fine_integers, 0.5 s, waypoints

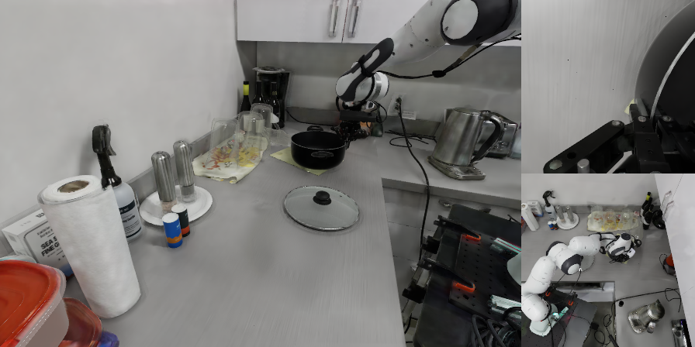R 606 -374 89, 1 1 -100, 89 45 2, 4. Camera 238 655 501, 56 -68 -47, -77 -64 2
60613,-37449,8935,16459,26718,284,404

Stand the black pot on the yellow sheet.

60831,-37544,8418,16366,26665,312,10
